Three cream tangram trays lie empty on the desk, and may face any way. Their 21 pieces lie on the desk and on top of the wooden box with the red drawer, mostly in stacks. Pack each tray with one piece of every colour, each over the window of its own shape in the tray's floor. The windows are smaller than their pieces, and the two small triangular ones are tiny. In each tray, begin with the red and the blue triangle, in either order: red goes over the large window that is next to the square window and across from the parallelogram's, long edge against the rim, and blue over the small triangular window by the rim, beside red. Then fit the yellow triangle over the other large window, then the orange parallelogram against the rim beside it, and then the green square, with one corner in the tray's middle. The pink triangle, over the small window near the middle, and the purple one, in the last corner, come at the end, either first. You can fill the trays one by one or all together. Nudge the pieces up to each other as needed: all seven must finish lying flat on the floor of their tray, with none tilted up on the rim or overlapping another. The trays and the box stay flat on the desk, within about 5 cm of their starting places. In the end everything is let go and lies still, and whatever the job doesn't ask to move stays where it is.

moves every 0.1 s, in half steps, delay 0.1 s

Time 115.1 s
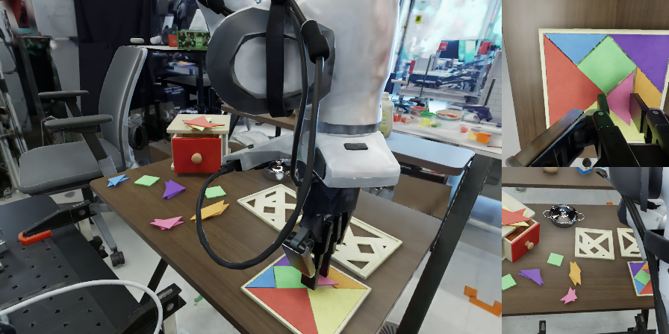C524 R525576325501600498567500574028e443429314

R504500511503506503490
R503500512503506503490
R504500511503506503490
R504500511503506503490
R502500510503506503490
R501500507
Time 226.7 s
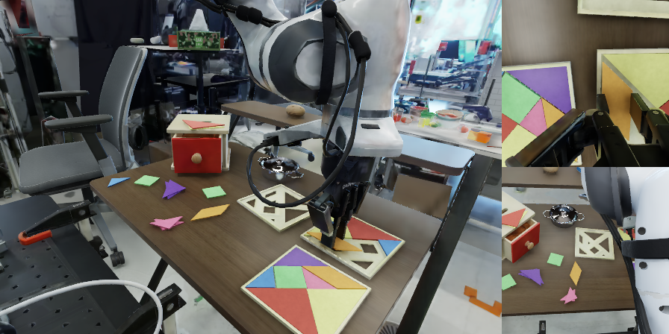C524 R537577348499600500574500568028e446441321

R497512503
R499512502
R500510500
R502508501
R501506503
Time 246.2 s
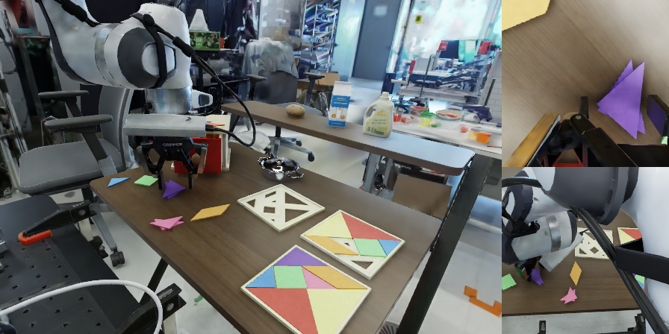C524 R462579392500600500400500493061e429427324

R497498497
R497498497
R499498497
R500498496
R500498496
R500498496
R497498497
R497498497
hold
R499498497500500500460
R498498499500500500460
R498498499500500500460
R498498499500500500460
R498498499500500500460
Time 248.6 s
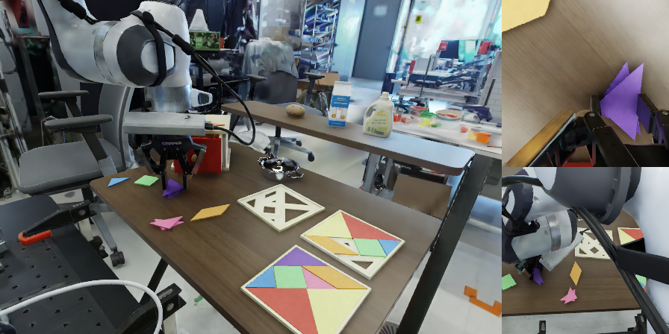C524 R462578392499600499400499493041e428426323

R565454456500542500490
R594464436500558500490
R616480420500568500490
R627492414500572500490
R629500415500572500490
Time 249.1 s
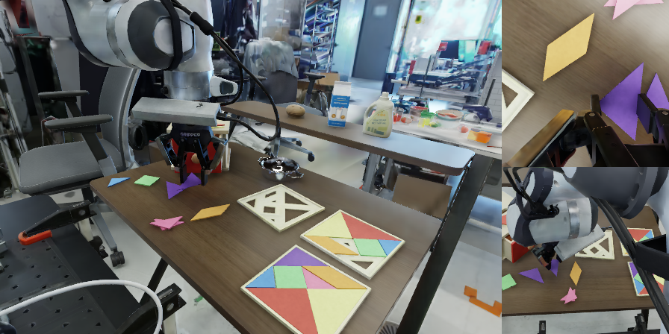C524 R476571383500600499402500520041e430422318

R628502418500574500490
R630502424502574501490
R634502430502574501490
R638504434502574501490
R643510434500574500490
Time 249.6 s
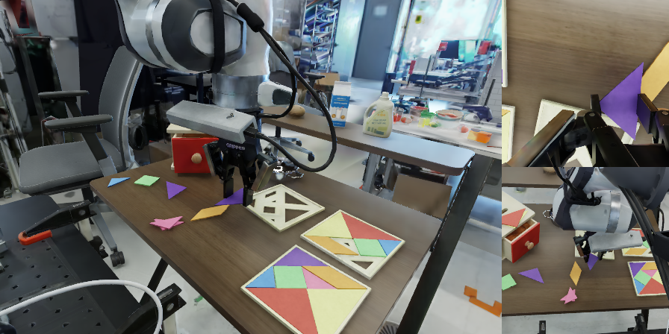C524 R500569364499600499420500561041e436422313

R645516435500574500490
R646522435500574500490
R650524437501574498490
R653524436501572498490
R643526443498572499490
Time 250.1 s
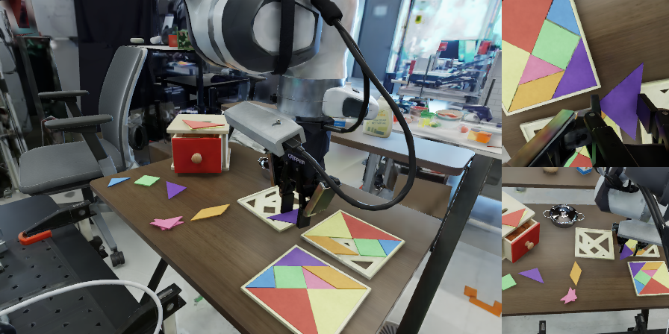C524 R523568348499600500455500589041e444426310

R634528449498572499490
R614534465498564499490
R596538475501556498490
R572542490501542498490
R553544499499532497490
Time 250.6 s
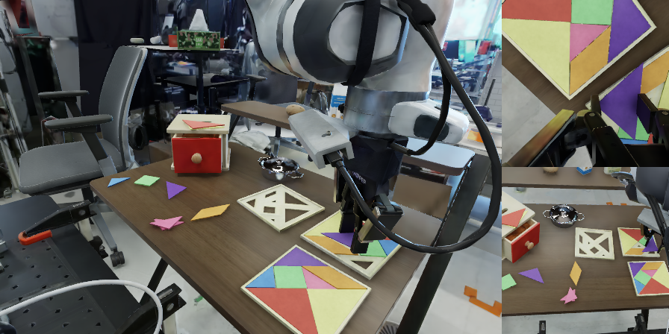C524 R542569336499600500493500600041e451433309

R536542507498520499490
R528540510498512499490
R526536511501508498490
R525532509
R525526509
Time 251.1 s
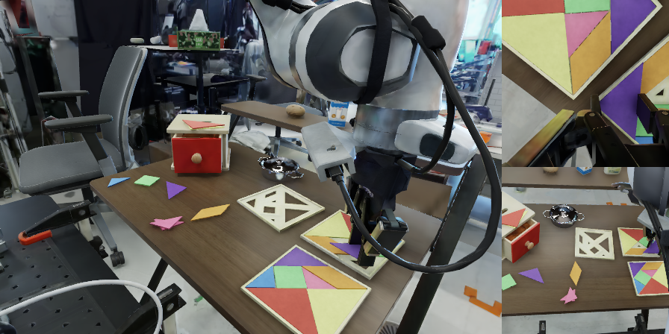C524 R544574336498600500502500600041e454438310

R525522509
R525518509
R525518509
R525518509
R522518505
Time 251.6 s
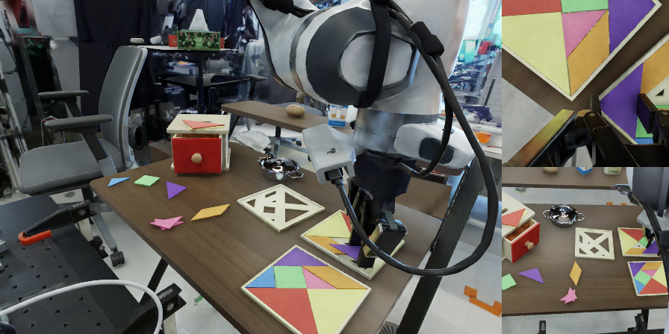C524 R545575336499600500503500600041e454439310

R516514503
R511508500
R507502499
R504498500
R500496500
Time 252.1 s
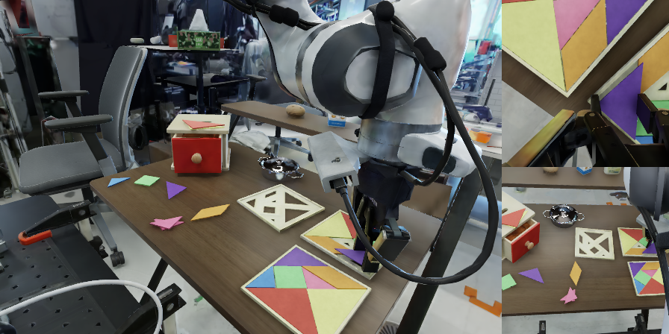C524 R547577337499600500504500600041e456442311

R498496499
R496496498
R496496498
R496496498
R496498498
R496498500
R496498500
R495498498
R494498499
R494498499
R494498499
R496498500
R496496500
R496496500
R497496501
R497498501
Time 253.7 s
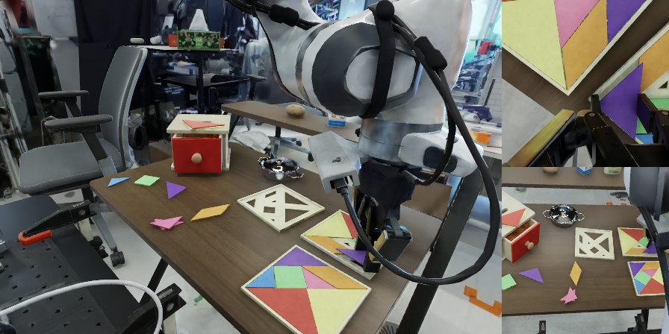C524 R547577337500600500505500600041e456442311

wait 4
R500506500
R500510500
R500512500
R499514502
R501512503
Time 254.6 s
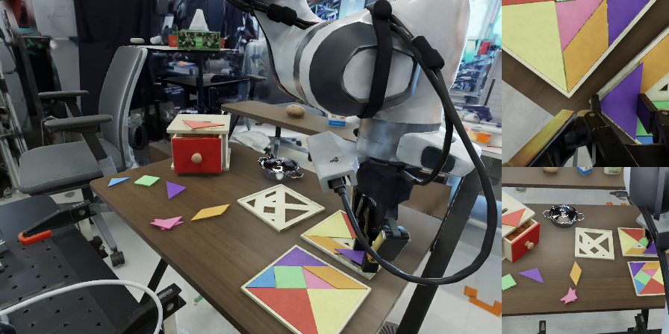C524 R547577336500600500505500600041e455442311

R503510503
R503510503
R505510504
R505510504
R505508502
R506508501
R506506501
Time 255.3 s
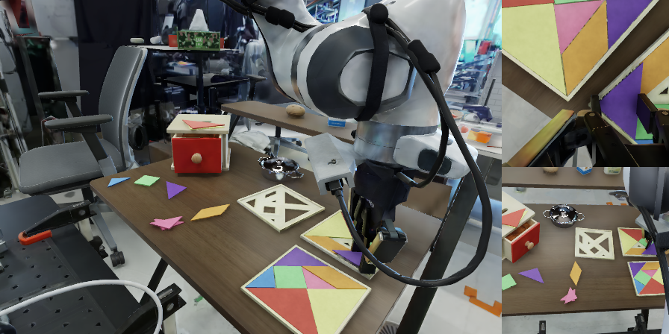C524 R546578337500600500504500600041e455442311

R506504501
R505500502
R507498503
R505500502
hold
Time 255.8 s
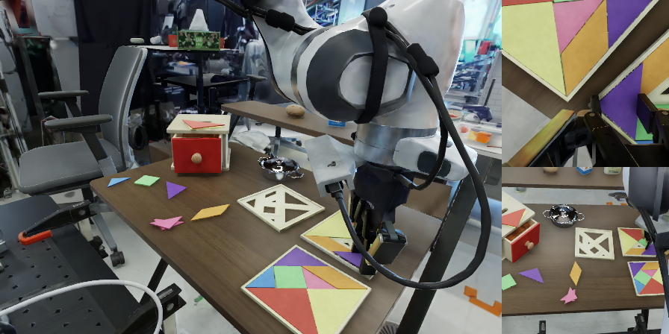C524 R546579337500600500505500600041e456442312

hold
hold
hold
hold
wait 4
R498500499499498502514
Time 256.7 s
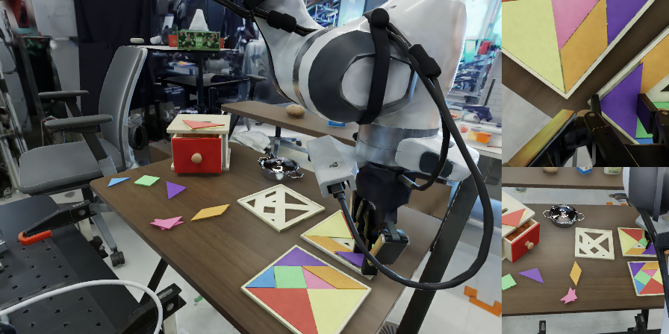C524 R547579337500600500505500600041e456443312

R498500499499498502507
R498500499499500502507
hold
hold
hold
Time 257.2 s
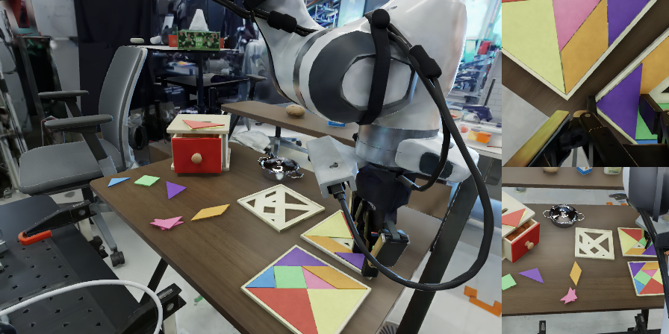C524 R547579337500600500504500600047e456443312

hold
hold
hold
hold
R500498500498500499484
R500498500498500499484
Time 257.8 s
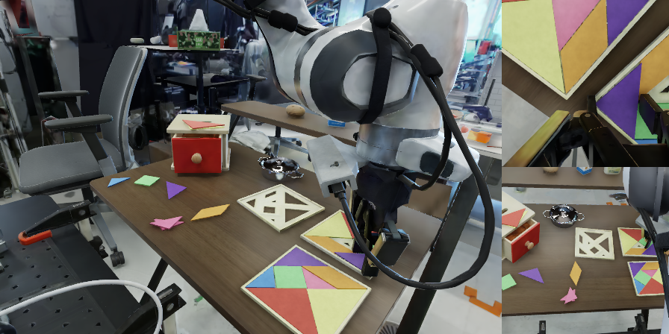C524 R547579337499600500504500600046e456443312

R498498499498500499487
hold
R496502498
R496502498
hold
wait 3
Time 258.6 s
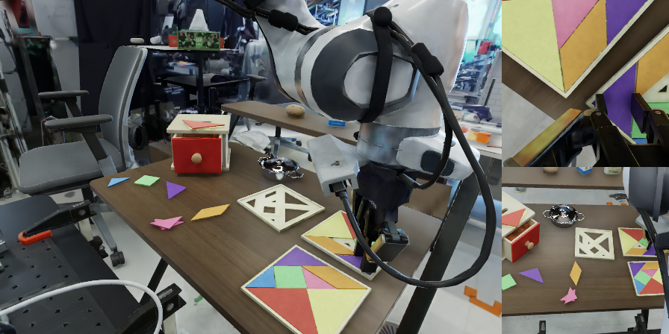C524 R547578337500600500504500600031e456443312

hold
hold
hold
hold
hold
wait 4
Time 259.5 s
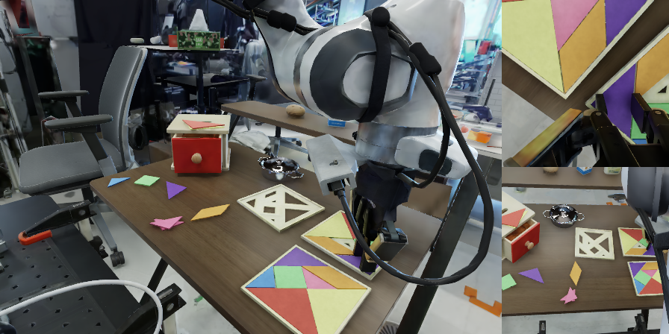C524 R547579337500600499504501600031e455443312

R499490497
R499478497
R479464504502496501522
R458448510502492501522
R417446520502486501519
R386446531502480501510
R359454538503476499500
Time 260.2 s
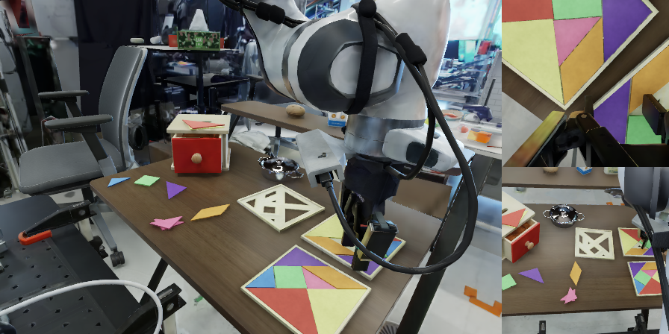C524 R541576339498600498502502600053e452439313

R343462540503472497500
R334466539504472495500
R333468538506472496500
R335468537506472496500
R337466538507472499500
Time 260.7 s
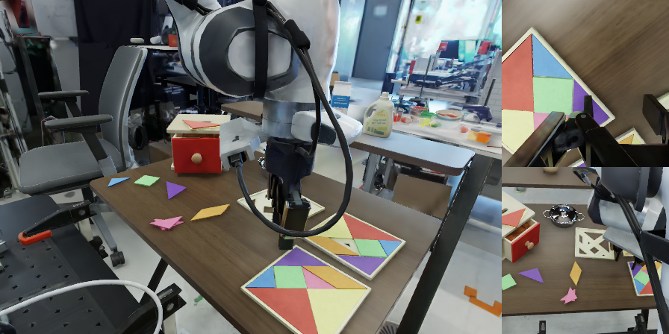C524 R513575347498600497487503599054e439427315

R341466539507472499500
R343466540508472497500
R354468539506474496500
R361470537506474496500
R384474536506478496500
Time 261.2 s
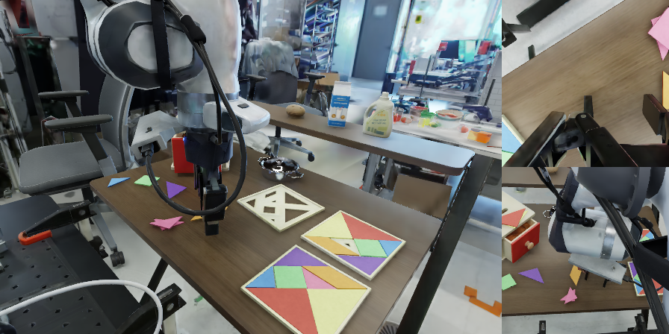C524 R483575353498600497470503595054e428419315

R402478534508482497500
R434486526508488497500
R459494519508490497500
R483502514506494496500
R496508514506498496500
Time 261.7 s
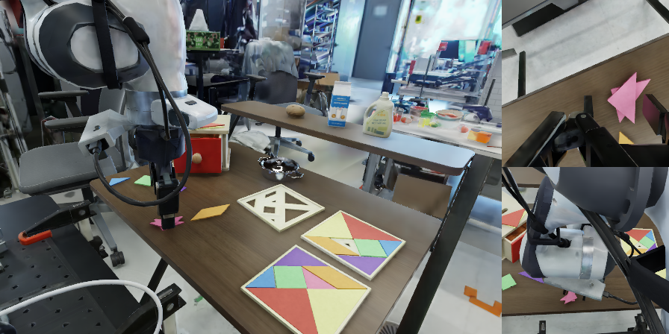C524 R465576357498600497461502592054e421416316

R504510515506498496500
R508514517506500496500
R510512517506500496500
R512510518508500497500
R511504520507500499500
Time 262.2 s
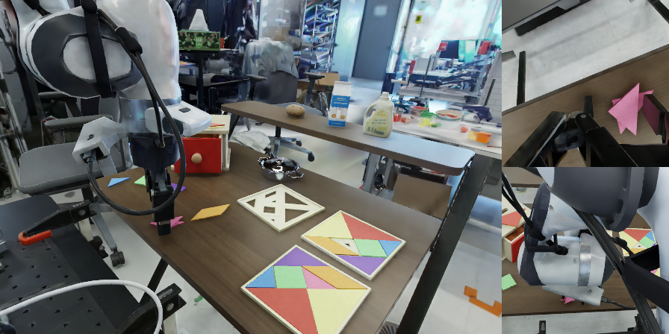C524 R464578356499600496460503592054e422417317

R513498521507500499500
R513494521507500499500
R515494522507500499500
R515494522507500499500
R513494519507500499500
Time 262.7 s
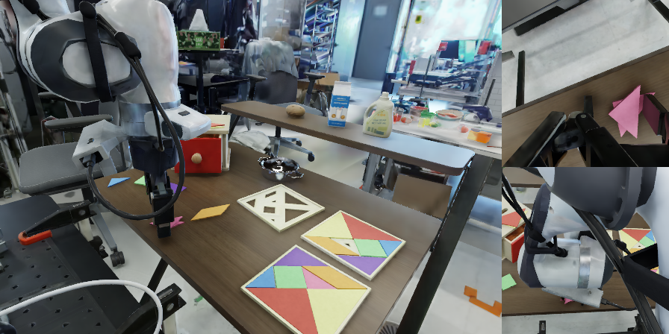C524 R464579356499600497460502592054e422418318

R511496516
R505498509
R500500504
R499500502
hold
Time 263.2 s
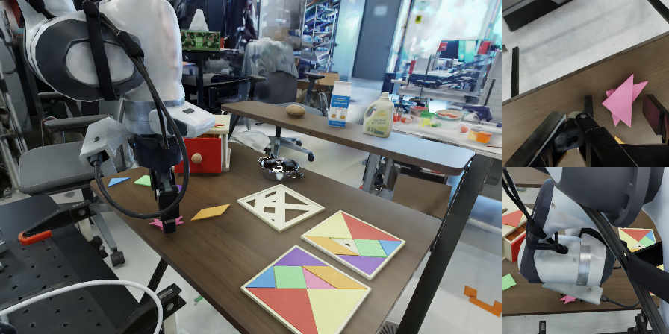C524 R466579359499600500460500592054e424418317

hold
hold
R501502498498500499460
R501504498498500499460
R501504498498500499460
R501502498500500500460
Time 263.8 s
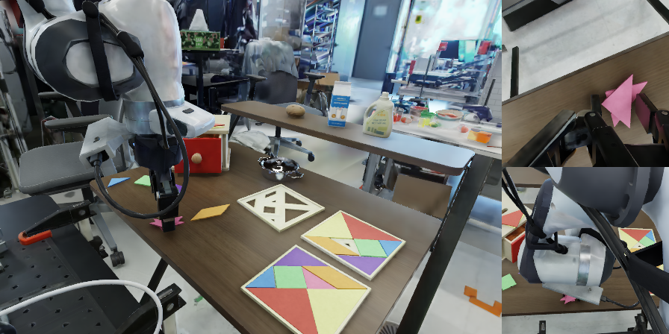C524 R466579359499600500460500592036e424418317

R500502500500500500469
R500502500500500500472
R500502500500500500472
R500502500500500500472
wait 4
R500490500
R500480500
R519462497500486500490
R537446495500470500490
R578444486498444499490
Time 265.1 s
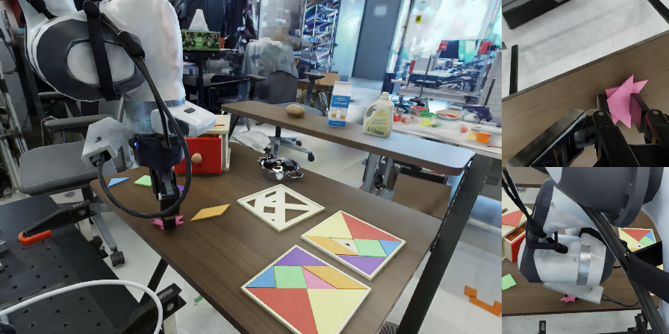C524 R467578359500600500457500590028e424418317

R607448479497422501490
R637458471497410503490
R652470468496404505490
R656480473496402505490
R656492479496398505490
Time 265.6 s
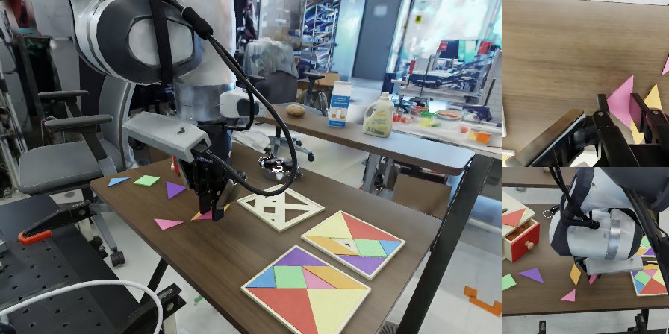C524 R489571356502600501419501559028e432418310

R653500484494398504490
R654506487495398502490
R658506489495398502490
R661506488495398502490
R651506490495398502490
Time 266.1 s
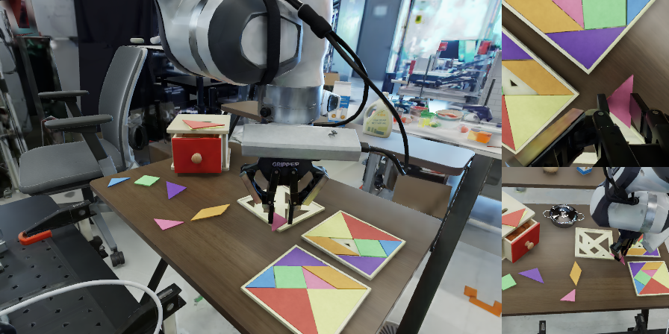C524 R519571352502600501400502498028e447425304

R640506489495398502490
R614510493495410502490
R596512496495422502490
R566516499495442502490
R543516501495458502490
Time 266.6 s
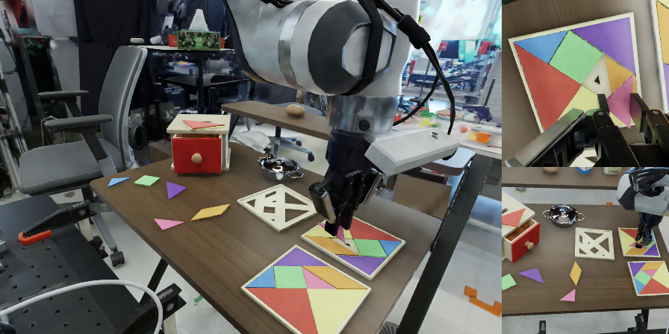C524 R541572349501600502417502444028e459436299

R523516502495474502490
R513514501495486502490
R507508499495492502490
R506504496495496502490
R505496493495496502490
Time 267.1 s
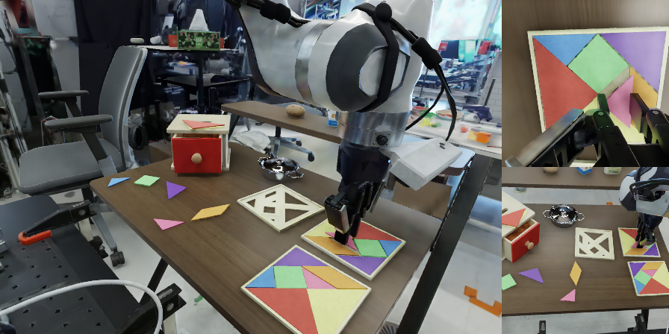C524 R544577350501600502426502433028e463442298

R505492493495498502490
R505490493495498502490
R505490493495498502490
R503490493495498502490
R503492493
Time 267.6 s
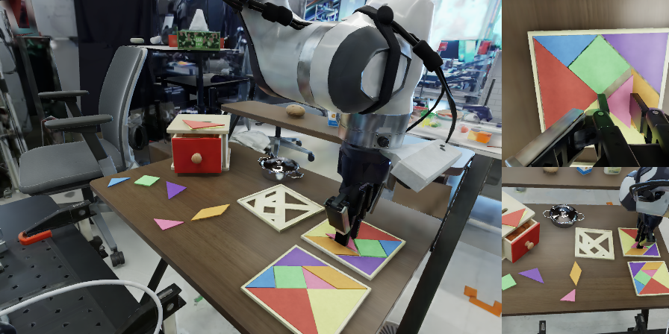C524 R545577350500600502426501433028e463443298

R502494495
hold
hold
hold
hold
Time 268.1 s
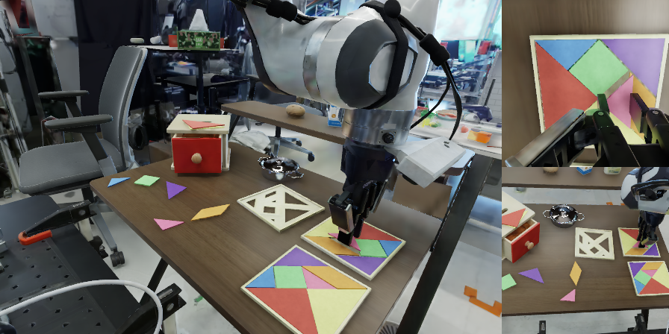C524 R545576349500600500427500432028e463443298

hold
hold
hold
R503506499498502499490
R505510498498506499490
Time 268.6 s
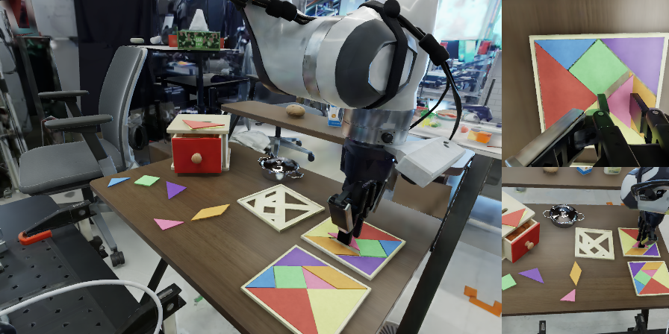C524 R545576349500600500426500432028e463443298

R505512498
R504512500
R507510499
R507506499
R507504499
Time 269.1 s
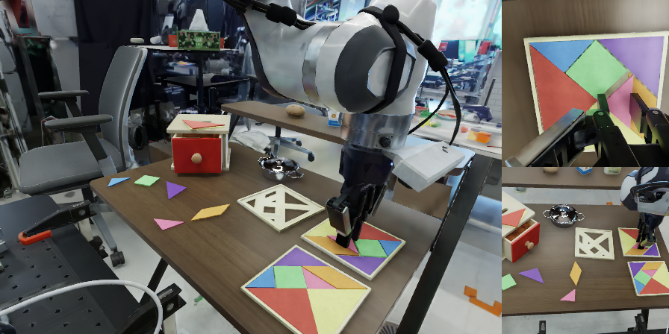C524 R545578349499600500425499434028e464444298

R507502499
R507502499
R507502499
R504502500
hold
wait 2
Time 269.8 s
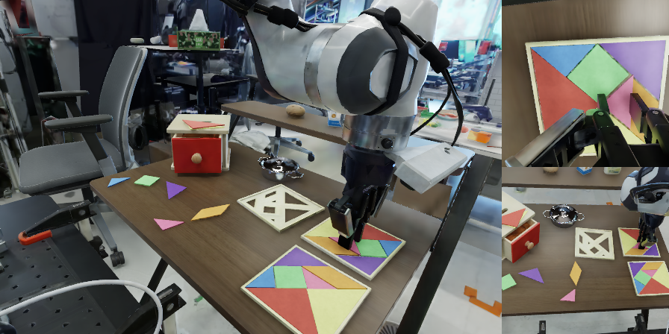C524 R546578349500600499425499434028e464444298

hold
hold
hold
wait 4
R500500500502500501514
R500500500502500501508
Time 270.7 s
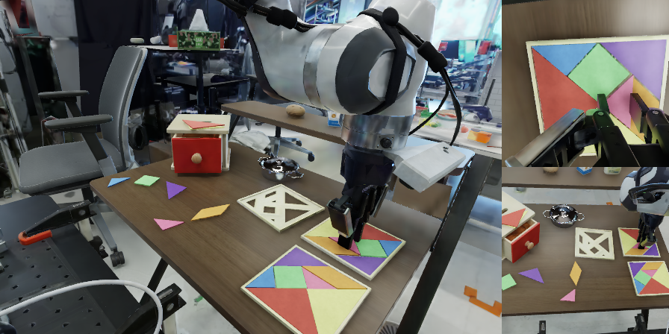C524 R546578349500600499425499434028e464444299

R500500500502500501508
hold
hold
hold
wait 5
R498500504502498501484
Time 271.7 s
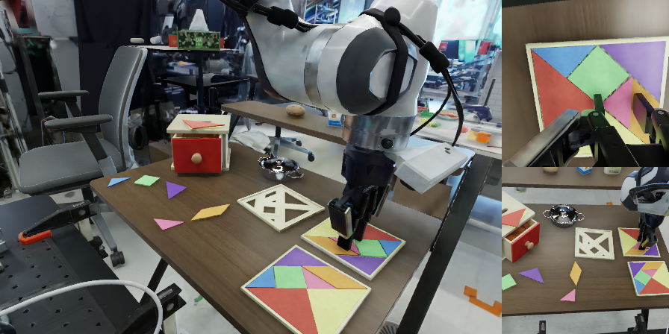C524 R546578349500600499424499435036e464444299

R498500504500498500484
R498500504500498500487
hold
hold
hold
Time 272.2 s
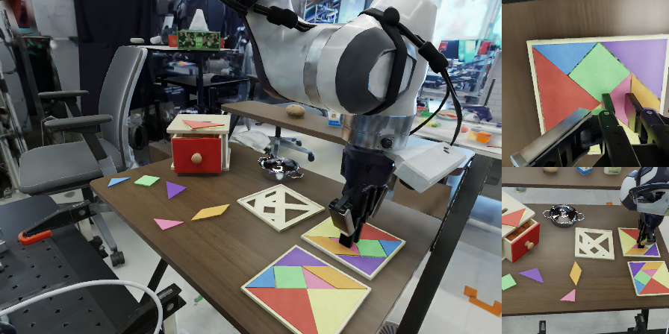C524 R546578349500600500425499434019e464444299

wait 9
R501488498
R501478498
R480460500500498500540
R458444501500494500540
R412436501500488500540
R373434496497484501539
R338438492497480501530
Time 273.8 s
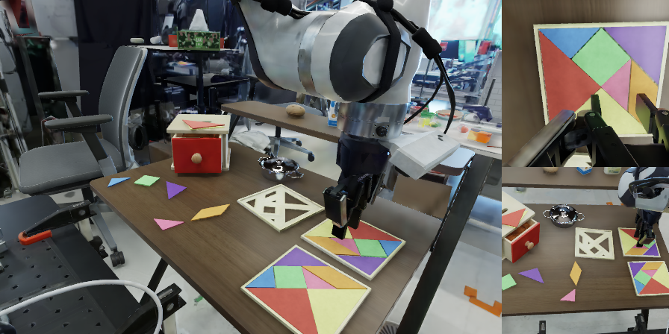C524 R542574352500600501427501432045e461440298

R318442486496478500521
R311442493496478498512
R312440500496478498500
R330438530496478498500
R348436553495480496500
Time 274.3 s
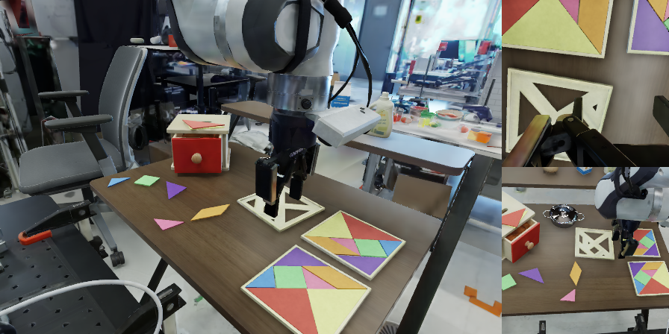C524 R515567358498600502438500422071e450425298

R375438581495482496500
R397442599495482496500
R411446607495482498500
R422450608494482499500
R430450614494484499500
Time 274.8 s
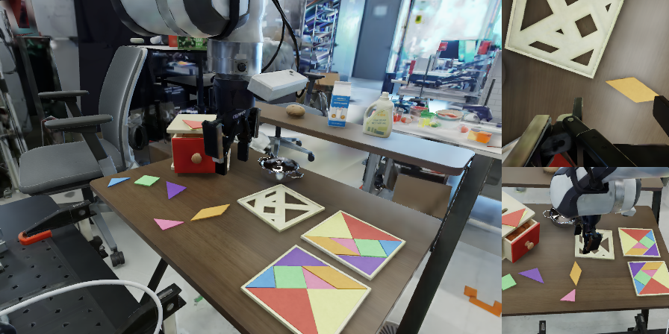C524 R493558379500600503451502413071e440419303

R437452619492484499500
R437456623492484499500
R439462628492484499500
R443470624494484499500
R448476619494484499500
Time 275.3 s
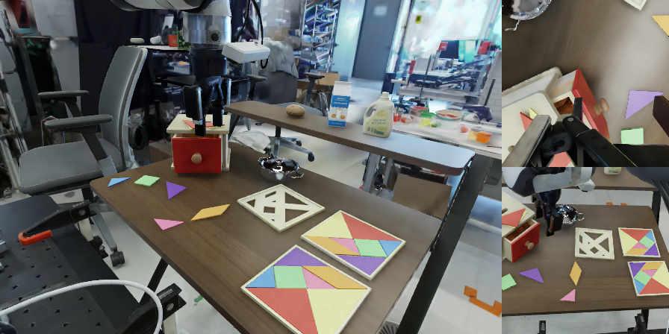C524 R479548404500600503463503407071e436420311

R458486602493486501500
R466494588491490500500
R479510563492494499500
R488520543492496499500
R496530520494500499500
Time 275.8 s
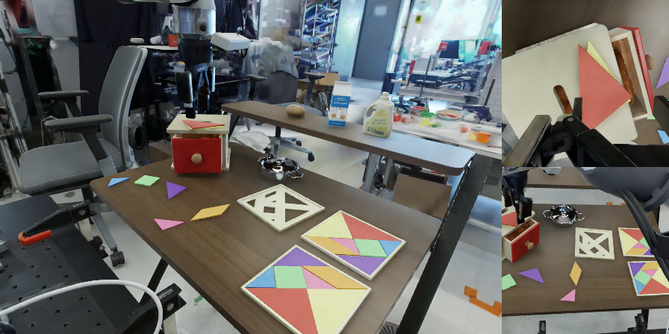C524 R471545422500600503473503404071e435427319

R500534504494502499500
R503530497494502499500
R503524497495502498500
R505518498495502498500
R505512498495502496500
